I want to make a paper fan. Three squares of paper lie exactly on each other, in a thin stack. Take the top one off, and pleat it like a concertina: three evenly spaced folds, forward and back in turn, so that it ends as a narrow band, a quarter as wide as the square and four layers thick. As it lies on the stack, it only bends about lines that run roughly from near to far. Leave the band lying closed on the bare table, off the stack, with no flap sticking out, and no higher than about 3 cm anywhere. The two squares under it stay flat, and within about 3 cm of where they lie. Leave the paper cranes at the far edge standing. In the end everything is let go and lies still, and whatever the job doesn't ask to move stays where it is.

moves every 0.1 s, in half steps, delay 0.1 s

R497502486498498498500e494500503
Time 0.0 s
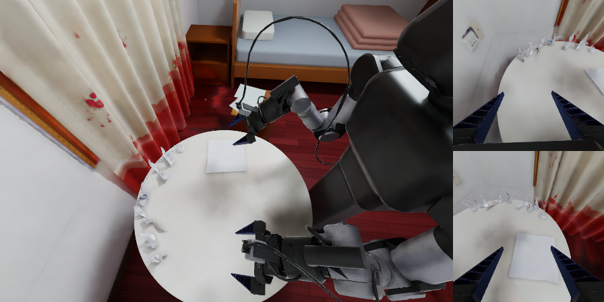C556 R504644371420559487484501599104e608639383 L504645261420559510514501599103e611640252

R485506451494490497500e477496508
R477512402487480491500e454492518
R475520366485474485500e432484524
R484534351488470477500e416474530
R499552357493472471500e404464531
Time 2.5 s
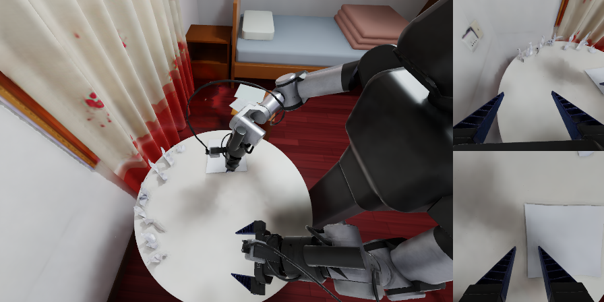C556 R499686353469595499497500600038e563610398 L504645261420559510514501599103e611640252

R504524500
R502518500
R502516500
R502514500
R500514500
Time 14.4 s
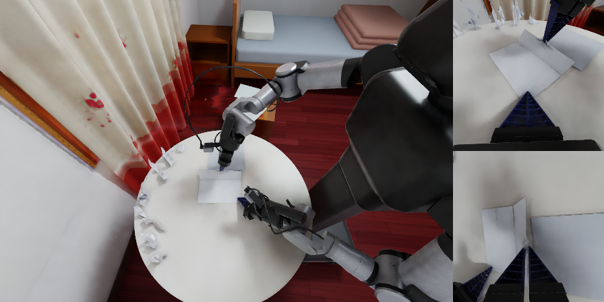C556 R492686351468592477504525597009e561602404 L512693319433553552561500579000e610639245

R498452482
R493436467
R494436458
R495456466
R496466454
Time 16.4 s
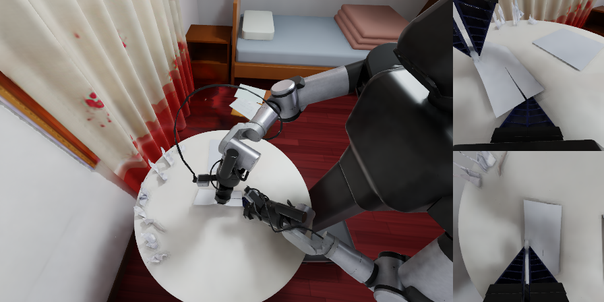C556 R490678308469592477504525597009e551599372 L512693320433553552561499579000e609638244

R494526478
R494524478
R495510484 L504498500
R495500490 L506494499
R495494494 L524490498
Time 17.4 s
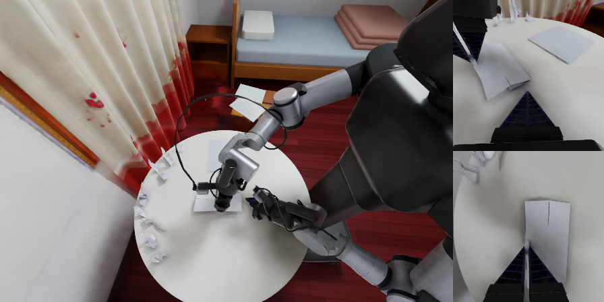C556 R490684303469592476504526596009e553601365 L522690318434555551561499579000e616638242

R497500506 L460452506
L444464503503500506500
L452478499
L470498501
L476510500
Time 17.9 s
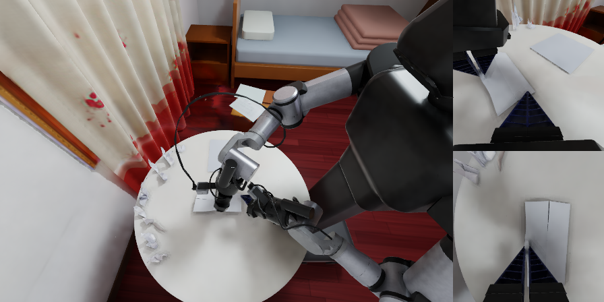C556 R490684304468592477504525597009e552600365 L514686319434554552561500579000e610637241

L480510502
L486506503
L492504505
L494502505
L494500505
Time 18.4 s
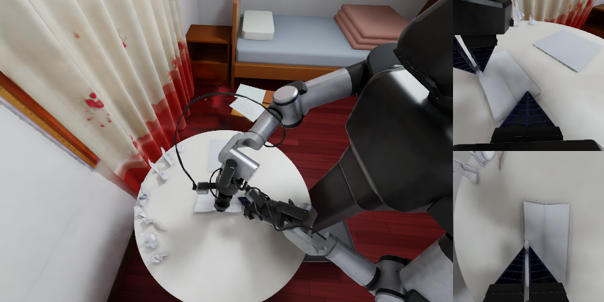C556 R489684304468592477504525597009e552599365 L512691319433554552561500579000e609637242

Re494490505 L494498505
Re494488505 L494498505
R498500504 L492498505
L492498505
L494494503
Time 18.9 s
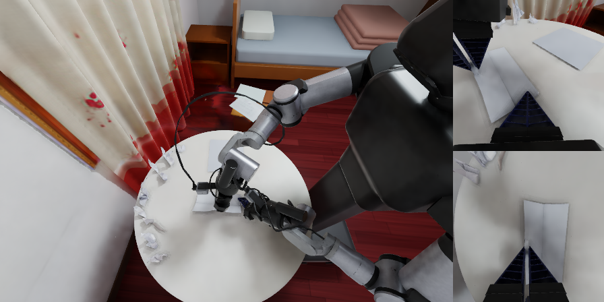C556 R489683304468592477504525597009e551598365 L512693319433554552561499579000e608638243

L496492502
L496492502
L494492503
L494492503
L496492502
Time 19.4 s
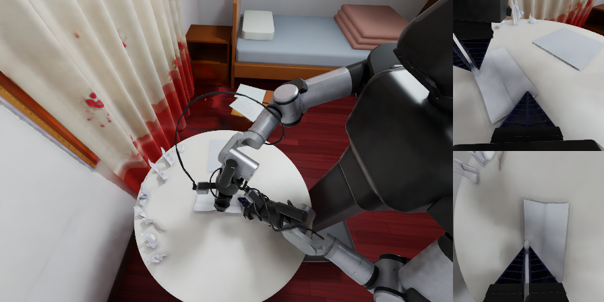C556 R490684304468592477504525597009e551598365 L512693319433554552561500579000e608638243

L496492502
L496494502
L498496500
L498498498
L498498498
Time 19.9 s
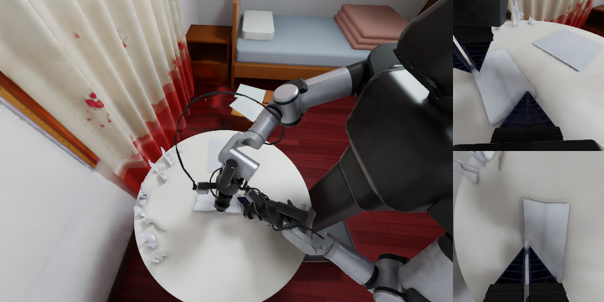C556 R490684304468592477504525597009e551598365 L512692319433553552561500579000e608638243

hold
hold
hold
hold
hold
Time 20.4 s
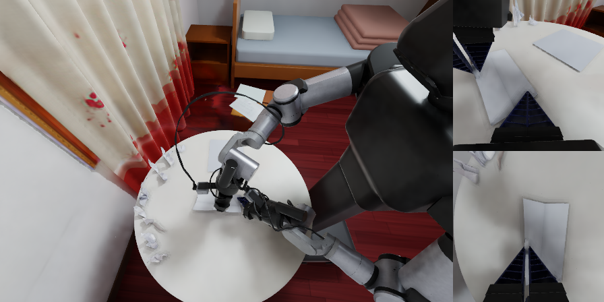C556 R490684304468592477504525597009e551598366 L512692319433553552561500579000e608638243

hold
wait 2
R499486508 L500494500
R500472516 L500488500
R501468528 L517478488
R505472532 L536472475
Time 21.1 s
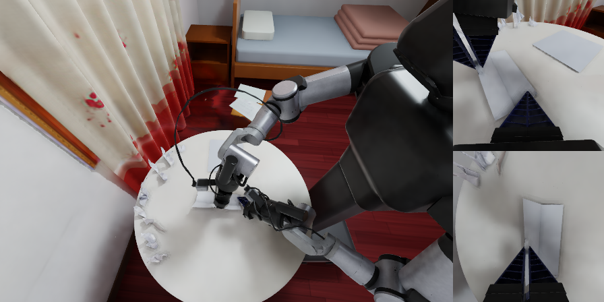C556 R489680306468592478504525597009e551597369 L512690319433553552561500579000e609637242

R506486542 L535466463500498498514
R506498546 L524458458500498500513
R506510548 L514454455500500502522
R506516548 L512458453500500500513
R506526544 L503458449500500500520
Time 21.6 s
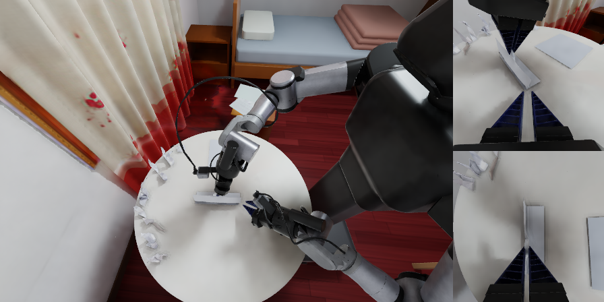C556 R489678318468592477504525597009e550596381 L518680309433553552561500579021e615633232

R506532538 L500462454502500500513
R506524522 L499478468500500500507
R503522516 L500482476500500500513
R501520512 L500484474500500500513
R503524516 L495484472500498500508
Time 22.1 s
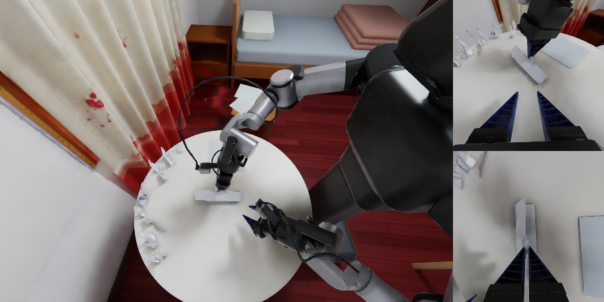C556 R490684325468592477504526597009e552598386 L518673298433553552561501579048e615627221

R501520512 L498486480
R501516510 L501490486
R503514506 L501498492
R504516504
R504516502
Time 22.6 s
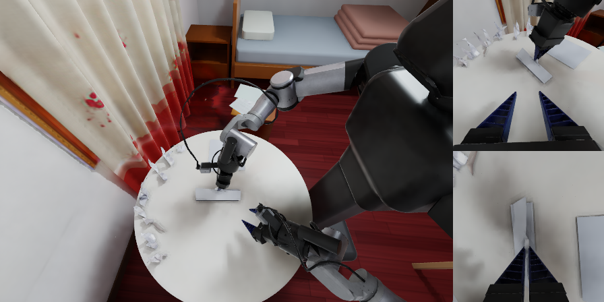C556 R490687326468592477504526597009e553600387 L518670295432553551561500579049e615624218

R502516504
R502514502
R502516504
R502512502
R502508502
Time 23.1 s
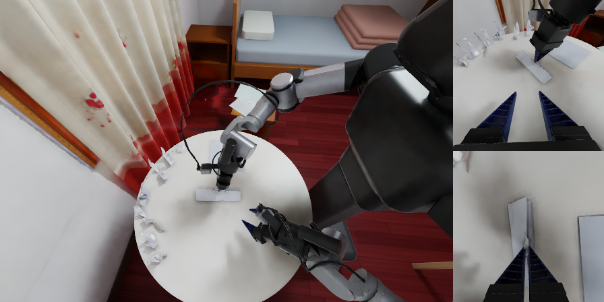C556 R490690327468592477504525597009e553601386 L518671295432553551561500580049e615624218

R504504500
R504502500
R504502500
hold
hold
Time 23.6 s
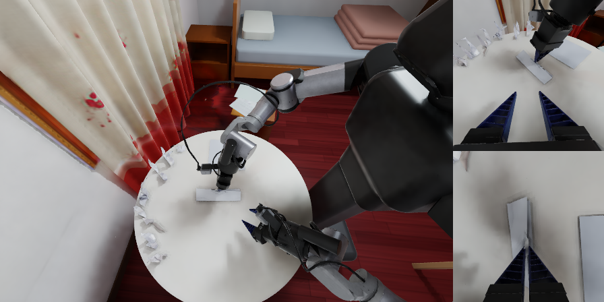C556 R490690327468592477504525597009e553601386 L518671295432553551561500580049e615624218

R500502502498500500524
R500502500498500500524
R500500500500500500518
hold
hold
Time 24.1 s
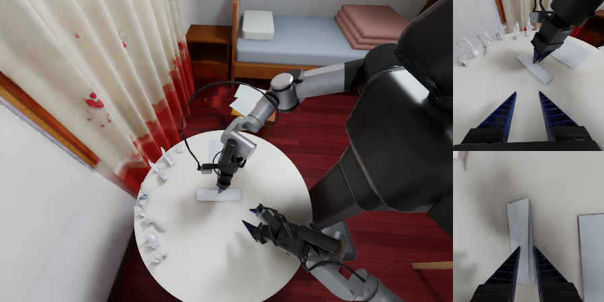C556 R491691327468592477504526597031e554601386 L518671295432553551561500580049e615624218

hold
hold
R500486498500500500509
R500474498500500500509
R499448506500500500515
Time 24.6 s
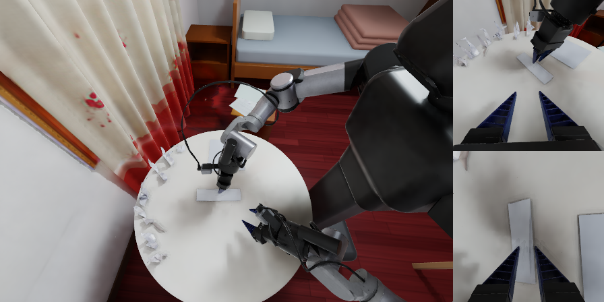C556 R491688327468592477504526597039e553600388 L518671295432553551561500580049e615624218

R499430514500500500511
R498422522498500500517
R501424528498500500512
R500430540500500500516
R502432542500500502511
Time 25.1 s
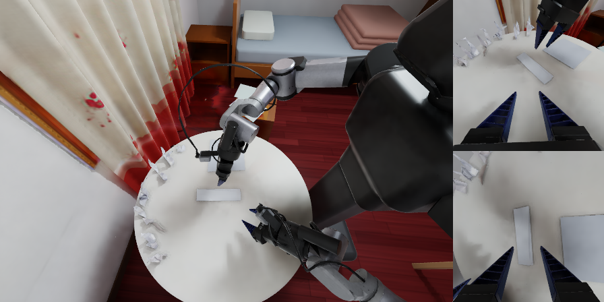C556 R491670334468592477505526596064e553592396 L518671295432553551561500580049e615624218

R501462528500500502506
R501488506
hold
hold
hold
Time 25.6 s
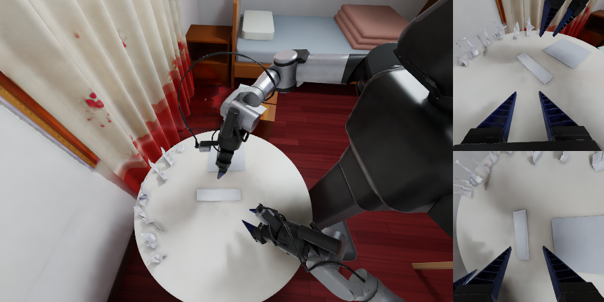C556 R491666337467592477505526596069e553589401 L518671295432553551561500580049e615624218

hold
hold
hold
hold
hold
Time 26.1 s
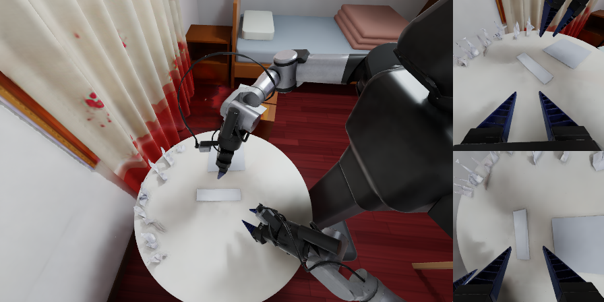C556 R491666337468592477505526596069e553589401 L518671295432553551561500580049e615624218

hold
hold
hold
hold
hold
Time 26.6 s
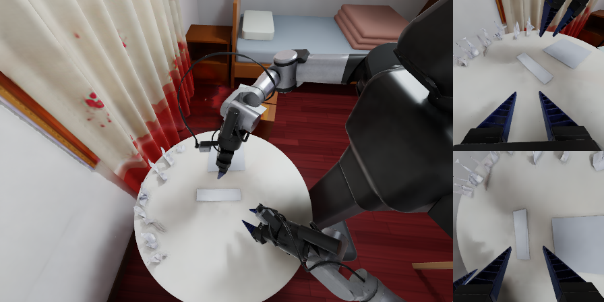C556 R491666337468592477505526596069e553589401 L518671295432553551561500580049e615624218

hold
hold
hold
hold
hold
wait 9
done
